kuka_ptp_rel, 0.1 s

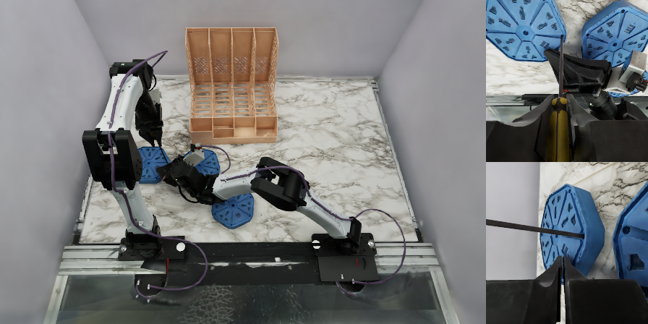R joints 71 142 93 28 29 74, 263 297 44, 72 61 -33, 5 -52 -85, 0. L joints 0 106 101 -87 5 -8, 300 292 169, -5 -7 -100, 14 -99 7, 17. Camera -217 57 967, 48 -4 -88, -3 -100 3

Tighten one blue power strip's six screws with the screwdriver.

L: PTP_REL {A1 -1.34, A2 -0.82, A3 -0.86, A4 0.20, A5 -0.06, A6 11.32}
L: GRIP(0.4)
